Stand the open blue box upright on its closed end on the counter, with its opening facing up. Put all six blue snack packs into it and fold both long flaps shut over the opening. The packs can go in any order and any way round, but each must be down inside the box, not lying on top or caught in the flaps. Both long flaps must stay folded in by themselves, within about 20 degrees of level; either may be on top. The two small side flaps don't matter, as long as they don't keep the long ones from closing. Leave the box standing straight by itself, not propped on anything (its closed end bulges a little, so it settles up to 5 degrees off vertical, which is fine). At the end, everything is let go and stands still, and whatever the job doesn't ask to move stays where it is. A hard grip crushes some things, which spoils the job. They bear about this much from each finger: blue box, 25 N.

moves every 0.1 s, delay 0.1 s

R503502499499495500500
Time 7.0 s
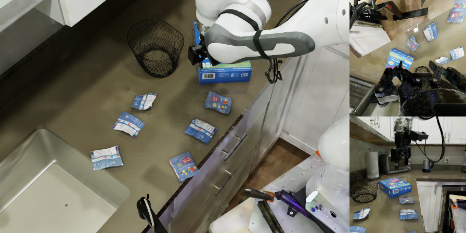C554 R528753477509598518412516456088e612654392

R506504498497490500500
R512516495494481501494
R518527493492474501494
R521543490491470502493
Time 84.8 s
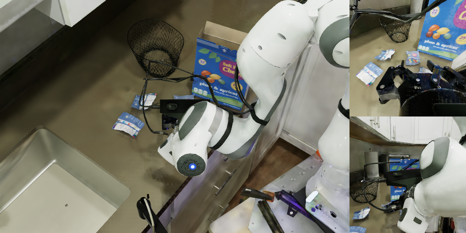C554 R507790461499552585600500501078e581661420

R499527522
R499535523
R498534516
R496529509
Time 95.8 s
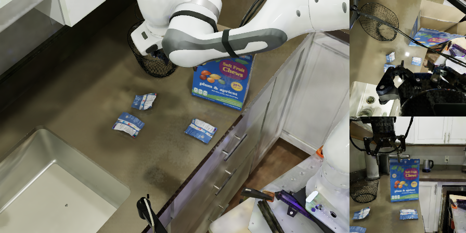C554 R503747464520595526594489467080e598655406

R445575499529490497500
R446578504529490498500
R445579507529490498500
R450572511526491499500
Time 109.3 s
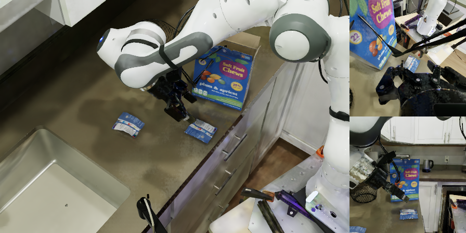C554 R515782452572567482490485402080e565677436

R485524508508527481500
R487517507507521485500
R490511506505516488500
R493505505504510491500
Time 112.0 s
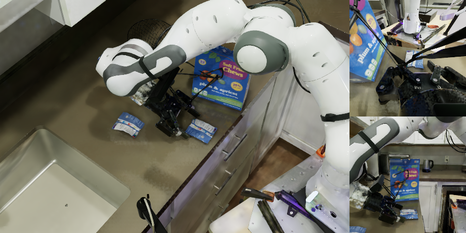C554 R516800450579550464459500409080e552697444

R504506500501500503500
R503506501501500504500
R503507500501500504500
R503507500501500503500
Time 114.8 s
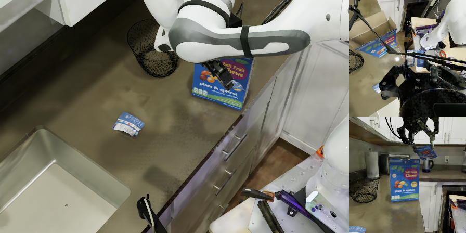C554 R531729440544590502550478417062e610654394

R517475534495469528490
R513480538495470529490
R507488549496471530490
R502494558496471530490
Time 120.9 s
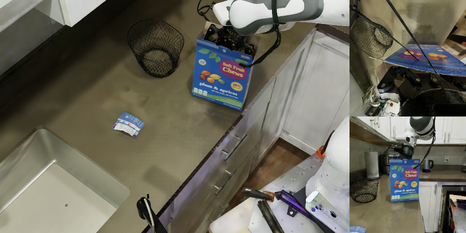C554 R532765486470595495588526460072e618653404

R497501501
R498501502
R499500503
R499499502
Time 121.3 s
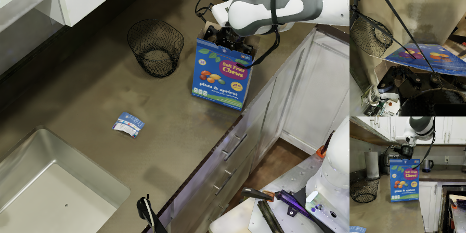C554 R531766485470595494589526462072e618653405

R499499502
hold
hold
hold
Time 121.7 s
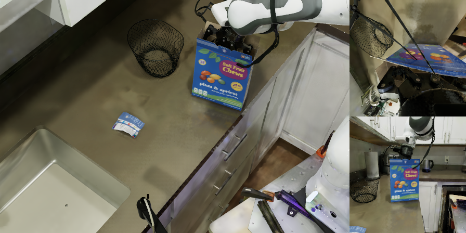C554 R531765486470595495589526462072e618653405

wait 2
R501488500
R501477501
R502456501
R505438501
R509425501
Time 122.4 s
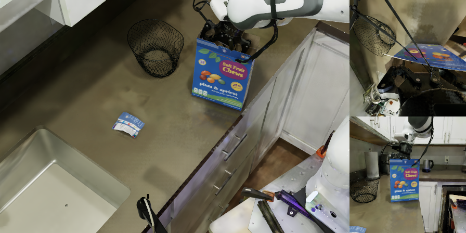C554 R529760487468595494589527463072e619653404

R513420503500502497500
R509430489504499496500
R503443476508496496500
R487469456515490496500
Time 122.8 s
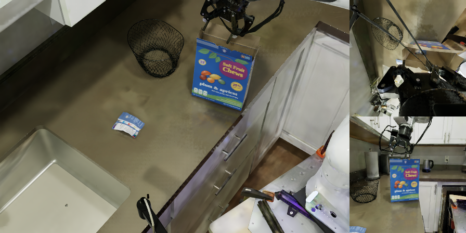C554 R528738487466594494589530465072e624654399

R475490442521485496500
R462511440525482497505
R454525445528481498505
R449538457529480500506
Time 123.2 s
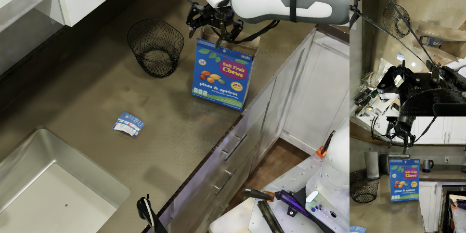C554 R516732472467594506593533488075e628655393

R447545467529480500500
R448548477528481500500
R448550483526482500500
R451551488523483500500
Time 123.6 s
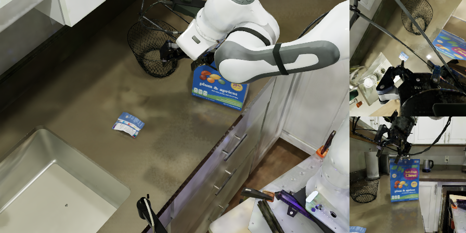C554 R498743460463590524592533519079e623655392

R453551492522483501500
R458550495520484501500
R471538497513489501500
R476532497510491501500
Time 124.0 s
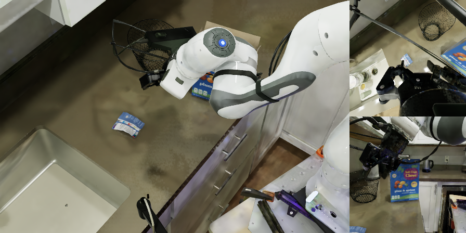C554 R485757457457582537587526543079e608654396

R479523498508493502500
R480522497509493501500
R481523497508493502500
R482527495508492502500
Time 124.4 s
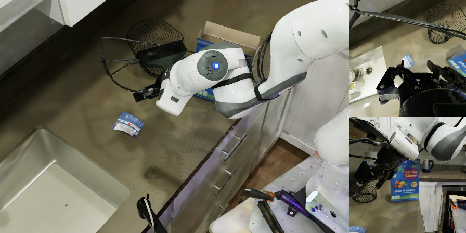C554 R479766456454579541582520554079e598654401

R481524496508492503500
R481532496511490503500
R481527497509492504500
R479537493512488504500
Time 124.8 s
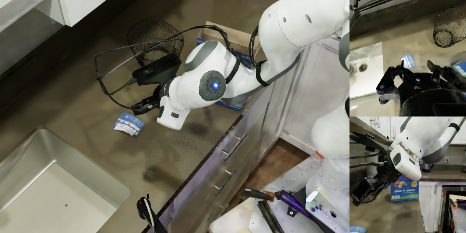C554 R476774455450574545576513564079e592656412

R484540489514486504500
R489544485515485504500
R494537483511488504500
R499529485508490503500
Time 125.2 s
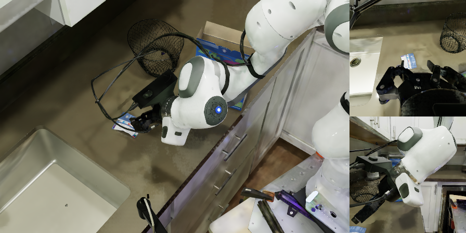C554 R473785453443566548566503575079e588660427

R501516490505494503500e492506508
R501506495503497503500e496501499
R501499498502499504500
R500495498502500504500
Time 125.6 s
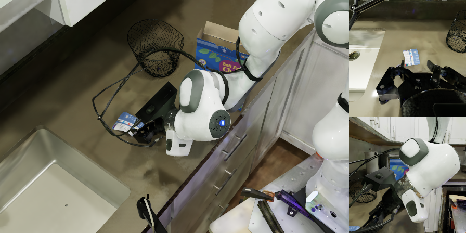C554 R473792450440564547561499579079e585664434

R501495499502500504500
R501495499502500503500
R502496499501500503500
R503496500
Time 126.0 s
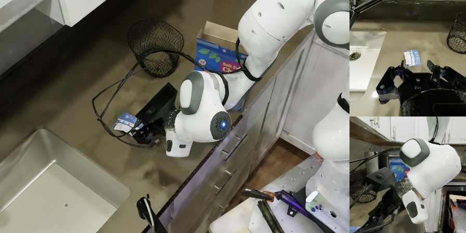C554 R472791450438563547560500580079e585664433

R503497501
R503497501
R502498501
hold
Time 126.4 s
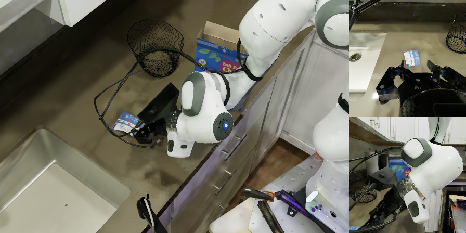C554 R473791450437562548561500580079e585663432

hold
hold
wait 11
R492511503
R484520507
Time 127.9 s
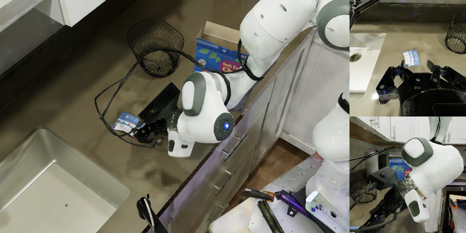C554 R473790450437561548561500580079e585663432

R478527510
R475532512
R479530510
R484526508
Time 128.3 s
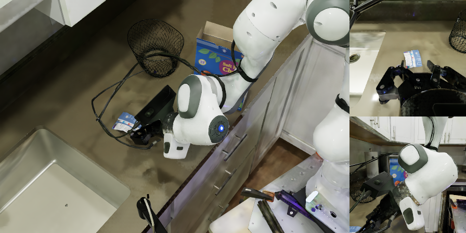C554 R470796452437561548561501579079e582667438

R489518506
R492512505
R494507505
R495505505
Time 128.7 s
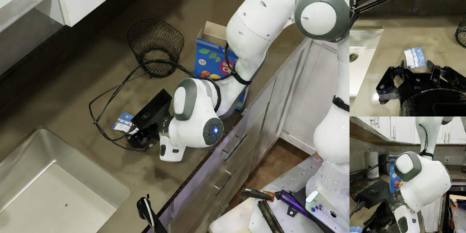C554 R468801452437562547561502579079e579672445

R496505504
R497506504
R497506504502501499491
R497507504502501499491
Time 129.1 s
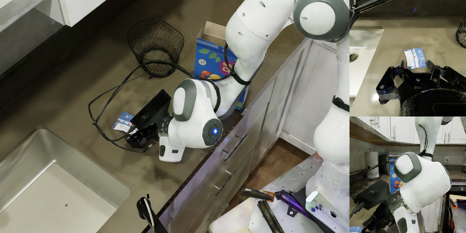C554 R467801453437562547561502579078e579673445

R498506504501501499478
R499507503500500498485
R500506503500500498460
R500506502500500498464
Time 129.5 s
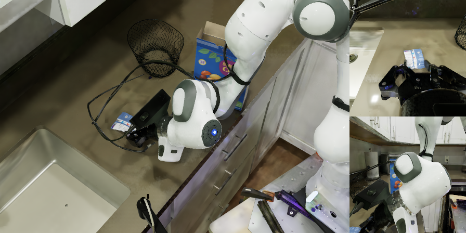C554 R466801453437561548561501579063e578673445

R502490501498504497464
R503474501495507496464
R507446499491514495490
R511423500489518495490
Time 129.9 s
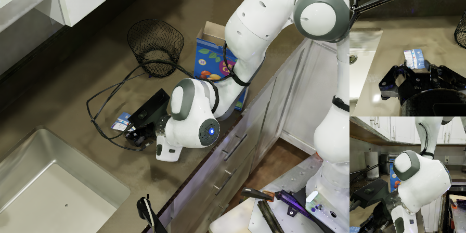C554 R467799452440564548565503576063e579671443

R510428502493514496490
R515428504495513497490
R517444504496511497490
R522451504495512495490
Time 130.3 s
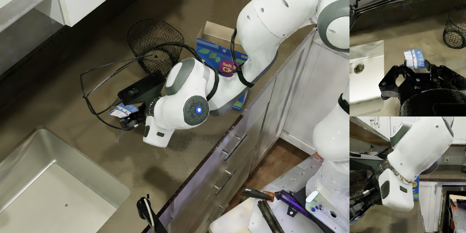C554 R467781451450572549576509564063e586661428

R521452505495512496490
R522453506495512495490
R523449506495513496490
R527442507495515496490
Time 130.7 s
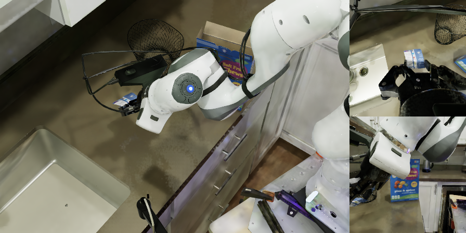C554 R470769451460579547584512552063e592656410

R525445504495513497490
R534434503491517495490
R542427502487522493490
R550424503482525491490
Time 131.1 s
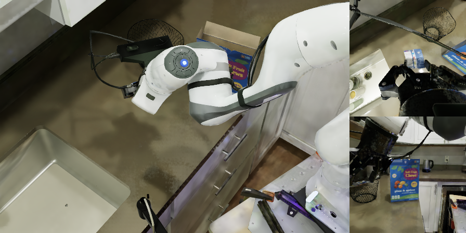C554 R477753452471584545593513536063e600655394

R553423502479525491490
R558433503476524490490
R561442505474524490490
R565454510472523490490
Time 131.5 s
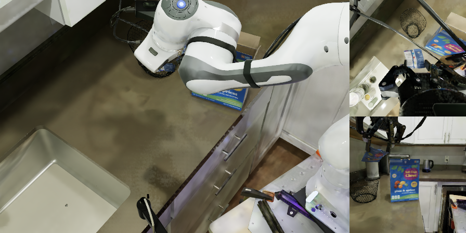C554 R493731455490593535600508505063e609655386

R567462514471522490490
R571472523470521490490
R573480530470520491490
R570490540470516492490
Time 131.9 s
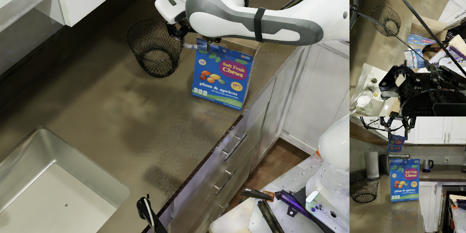C554 R516720461507599512597496477063e611654388

R565498548470514493490
R551505549473509494490
R538508547476506496490
R521507536481502498490
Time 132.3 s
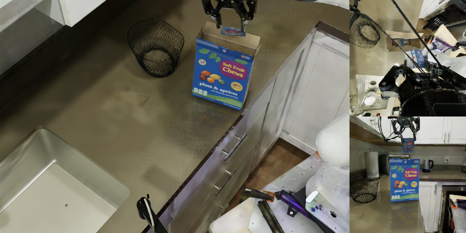C554 R538719475515598487591481462063e609653397

R511503527485500499490
R503499514490498500490
R499495506493497501490
R498494501495496502490
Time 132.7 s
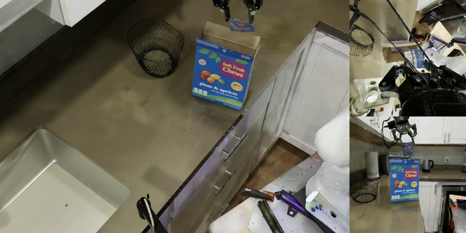C554 R543722484517595475588474461063e604653408

R499493499496496502490
R499494498496496502490
R499495498496496502490
R499497499496497502490
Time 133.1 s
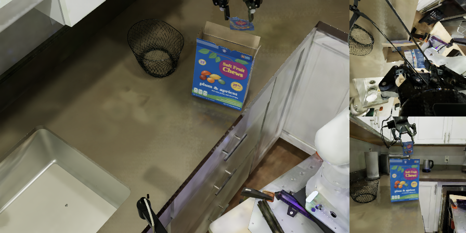C554 R543721484518595474589473463063e604654409

R498499500497498502490
R498500500
R498501499
R498500499
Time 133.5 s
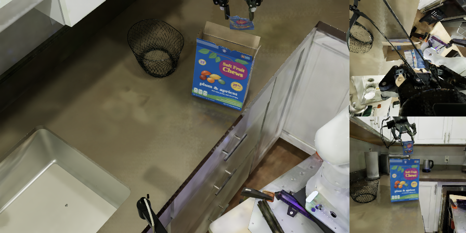C554 R543720484517594472590474466063e604654410

hold
hold
hold
hold
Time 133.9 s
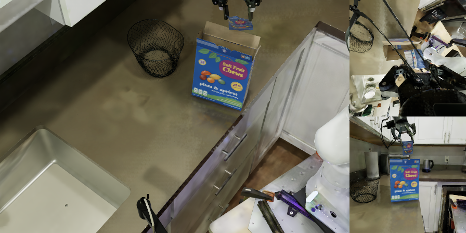C554 R543720484516594471590474466063e603654410

hold
R501509499
R501517498500502500490
R500534497
R499549496499502501490
R498559497
R498564497
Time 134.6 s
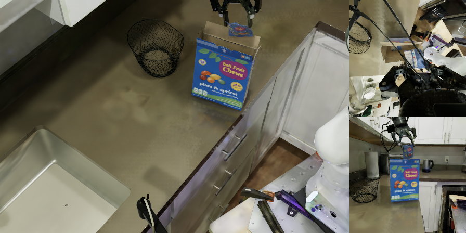C554 R543727483517594469590473466063e603654411

R498564497
R498563496
R498562495503501501490
R499561495503501501490
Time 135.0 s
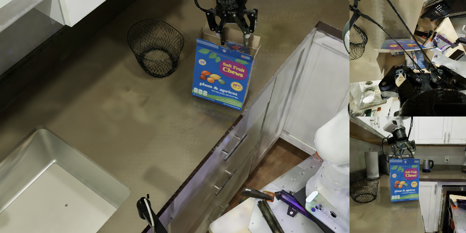C554 R542745482517593468590472466063e602654413

R499555495503501501490
R499550496503501501490
R499538497503501501490
R499529498503501501490
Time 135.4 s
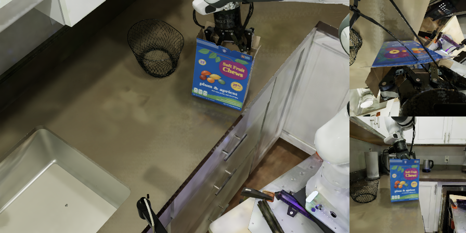C554 R542760481516593468590472466063e601655415

R499518499503501501514
R499511500503501501510
R499507500503501501510
R499506500503501501505
